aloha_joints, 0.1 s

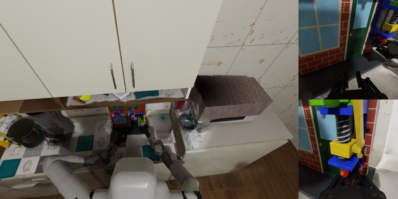R joints 25 16 -52 -64 31 -19 -7, 589 0 83, 87 49 0, 49 -87 1, 13. L joints -73 54 126 -102 -84 -36 25, 503 139 80, 86 -43 -27, -40 -90 16, 18. Camera -78 -32 1231, 63 -2 -77, -1 -100 2
[-1.267, 0.935, 2.192, -1.787, -1.473, -0.623, 0.434, 0.25, 0.433, 0.277, -0.911, -1.111, 0.534, -0.330, -0.124, 0.17]

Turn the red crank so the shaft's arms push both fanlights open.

[-1.267, 0.935, 2.192, -1.787, -1.473, -0.623, 0.434, 0.24, 0.430, 0.282, -0.904, -1.110, 0.539, -0.329, -0.128, 0.00]
